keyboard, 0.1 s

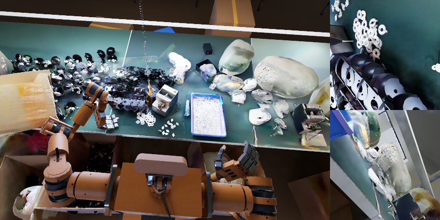R 455 1140 400, 10 37 92, -100 2 10, 100, tips -130 -37 144, -207 -150 122, -186 -182 119, -157 -207 107. L -339 1156 702, 82 23 53, 17 78 -60, 100, tips -133 45 139, -194 160 120, -167 187 119, -139 212 108. Camera 1269, 2 86 52, 100 -2 0

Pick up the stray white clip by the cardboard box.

R> x1 L> f1 w2 x1
